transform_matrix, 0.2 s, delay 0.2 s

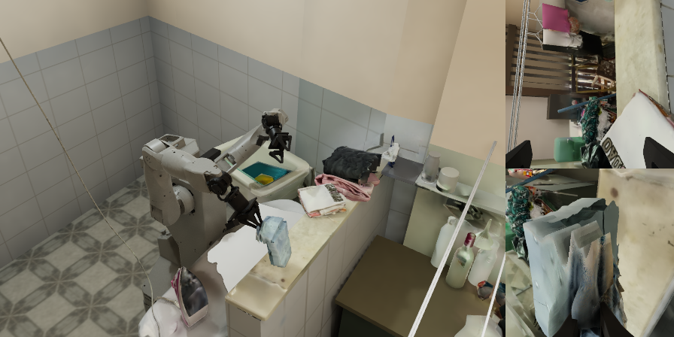R 643 -367 511, 67 15 -72, -72 -8 -69, 13. L 495 55 531, 73 -62 -28, -35 0 -93, 75. Base. Camera 1288 -1368 1572, -46 68 -56, 83 56 0
right matrix: 0.160 -0.721 0.674 0.643 -0.986 -0.079 0.150 -0.367 -0.055 -0.688 -0.723 0.511; gripper: 0.013
left matrix: -0.579 -0.355 0.734 0.495 -0.785 0.000 -0.619 0.055 0.220 -0.935 -0.279 0.531; gripper: 0.075
base: 0.000 0.000 0.000

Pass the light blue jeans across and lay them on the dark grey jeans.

right matrix: 0.239 -0.713 0.660 0.630 -0.969 -0.133 0.208 -0.317 -0.061 -0.689 -0.722 0.522; gripper: 0.000
left matrix: -0.576 -0.271 0.771 0.501 -0.803 0.010 -0.596 0.013 0.154 -0.963 -0.223 0.535; gripper: 0.076
